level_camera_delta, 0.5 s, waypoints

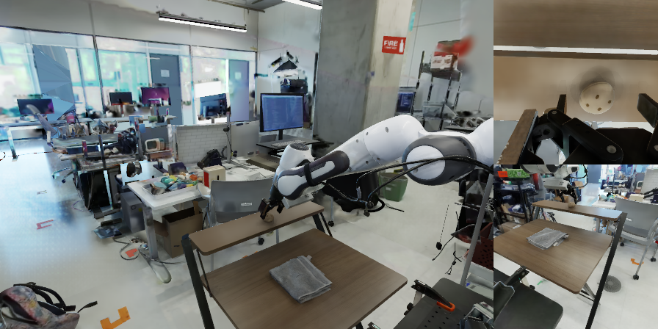R 99 512 1000, -23 92 30, -80 0 -61, 88. Camera 676, 0 28 96, 100 0 0

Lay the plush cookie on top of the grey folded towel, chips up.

R490515515502500501496
